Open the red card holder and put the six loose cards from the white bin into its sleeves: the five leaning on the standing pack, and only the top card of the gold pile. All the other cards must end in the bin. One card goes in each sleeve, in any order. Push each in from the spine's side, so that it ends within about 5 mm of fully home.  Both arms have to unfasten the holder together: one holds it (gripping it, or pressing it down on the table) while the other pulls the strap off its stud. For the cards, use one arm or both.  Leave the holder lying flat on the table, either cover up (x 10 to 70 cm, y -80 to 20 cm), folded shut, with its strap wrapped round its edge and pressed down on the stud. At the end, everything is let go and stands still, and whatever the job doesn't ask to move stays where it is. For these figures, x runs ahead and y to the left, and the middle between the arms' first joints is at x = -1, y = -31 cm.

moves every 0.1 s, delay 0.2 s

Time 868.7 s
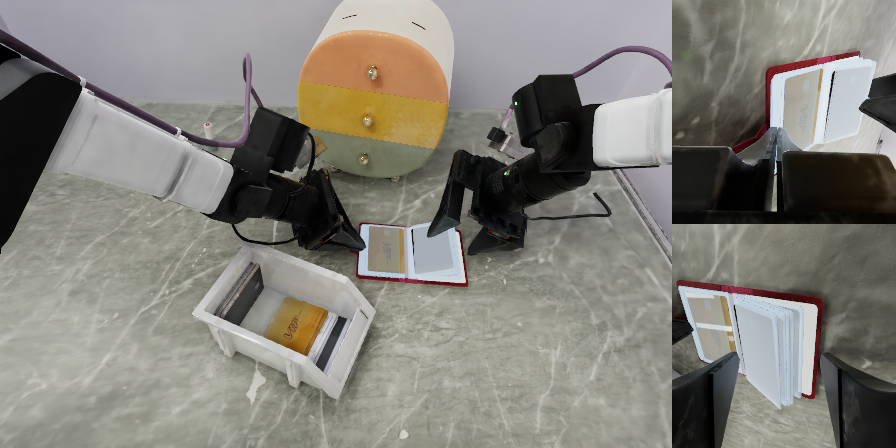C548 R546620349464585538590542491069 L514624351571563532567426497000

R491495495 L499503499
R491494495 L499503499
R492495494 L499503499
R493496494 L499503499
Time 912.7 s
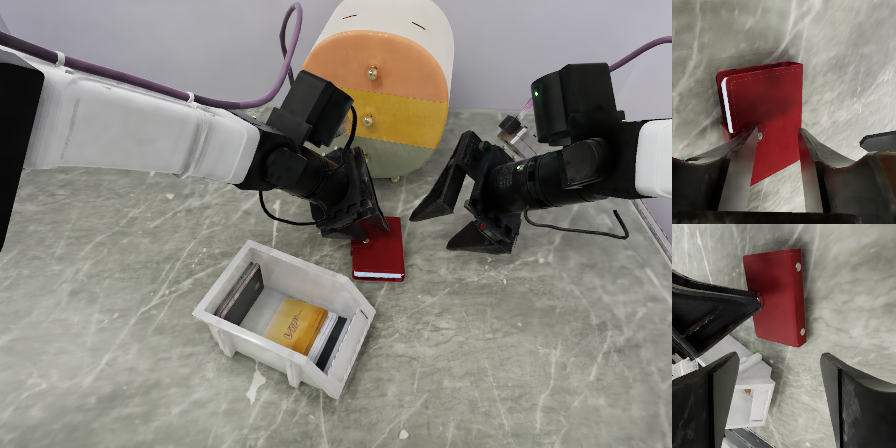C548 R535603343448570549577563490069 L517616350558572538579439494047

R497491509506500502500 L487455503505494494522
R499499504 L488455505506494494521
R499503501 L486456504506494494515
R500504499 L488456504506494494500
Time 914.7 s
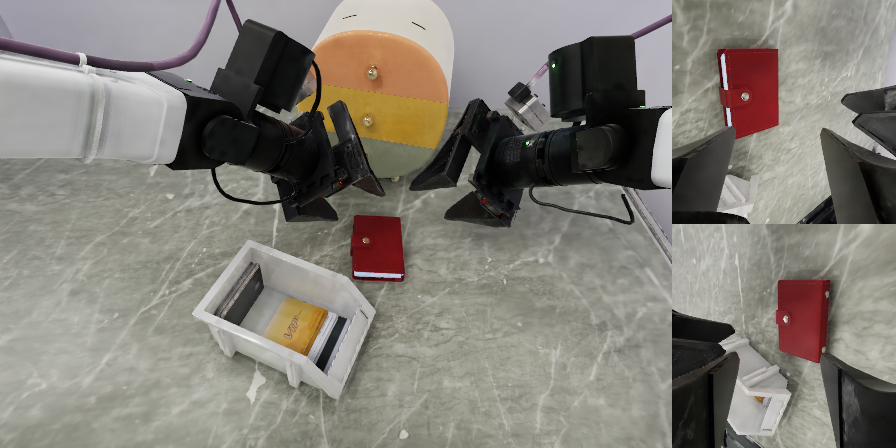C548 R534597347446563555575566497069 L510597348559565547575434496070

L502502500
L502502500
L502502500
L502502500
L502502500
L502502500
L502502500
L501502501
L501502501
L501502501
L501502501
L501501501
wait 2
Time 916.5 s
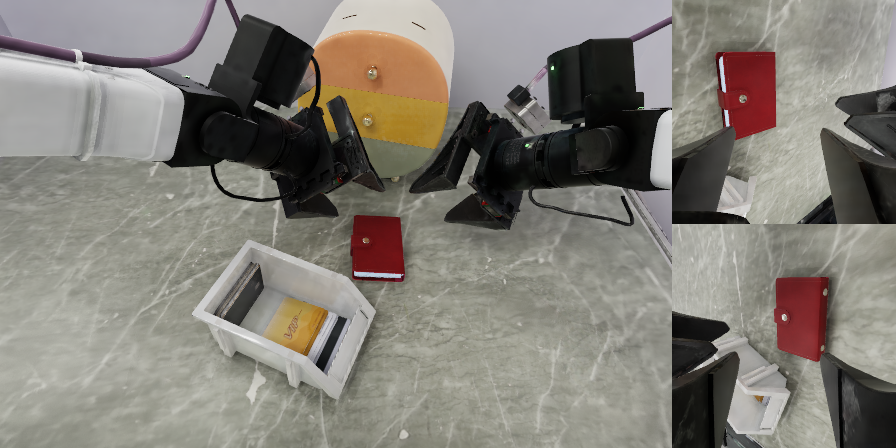C548 R534597347446564555575566496069 L510598348559565547576435496070

hold
hold
hold
hold
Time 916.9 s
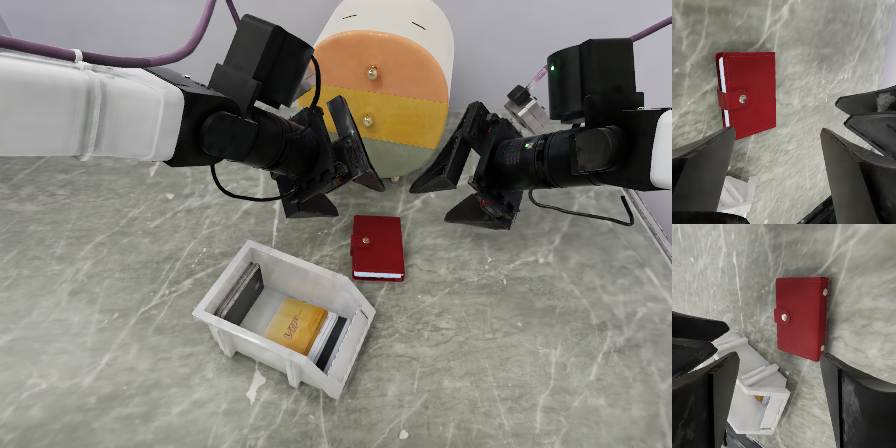C548 R534597347446564555575566496069 L510598348559565547576435496070

done
